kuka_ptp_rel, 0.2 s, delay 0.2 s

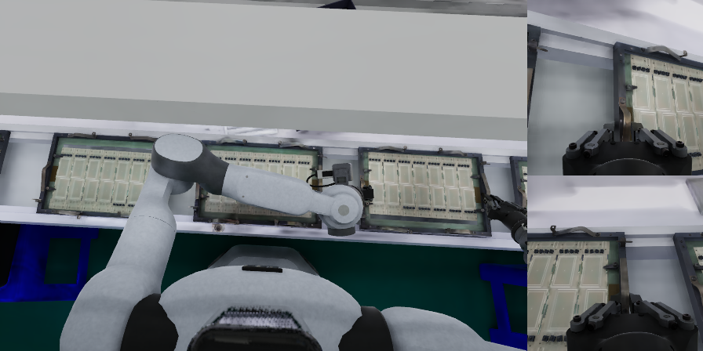R joints -34 -14 -52 91 93 5 -17, 341 -628 67, 64 -1 -77, 0 -100 0, 11. L joints -1 -91 68 -95 -133 -19 -66, 342 -277 63, 34 -42 -84, 0 -89 45, 22. Camera 123 -2 1022, 25 1 -97, 5 -100 0

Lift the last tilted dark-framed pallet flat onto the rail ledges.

R: PTP_REL {A1 0.02, A2 -0.01, A3 0.12, A4 0.04, A5 -0.02, A6 -0.16, A7 0.05}
R: GRIP(0.0)
L: PTP_REL {A1 -0.03, A2 0.06, A3 -0.09, A4 -0.05, A5 -0.04, A6 0.08, A7 -0.03}
L: GRIP(0.0)
